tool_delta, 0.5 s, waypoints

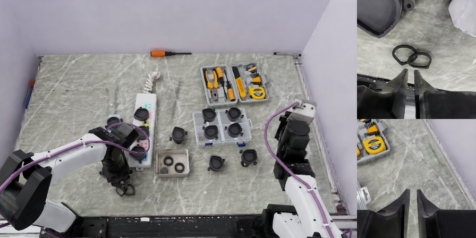R 370 812 470, 36 29 89, 93 -7 -36, 10. L -171 936 304, 0 100 0, 93 0 37, 9. Camera 976, 1 86 51, 100 -1 0

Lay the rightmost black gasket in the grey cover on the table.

R500500500500500500499 L494495505501498500501
